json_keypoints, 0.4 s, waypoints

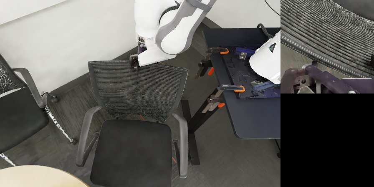R 511 -46 168, -2 -1 -100, 97 26 -2, 88. Camera 560 415 755, -2 -48 -87, -100 4 0
{"arm": {"points": [513.4, -45.0, 287.8, 458.9, -59.8, 169.0, 563.2, -31.9, 166.7]}}

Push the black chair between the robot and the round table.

{"arm": {"points": [483.5, -2.2, 302.1, 428.7, -3.3, 182.5, 536.7, 0.3, 181.7]}}
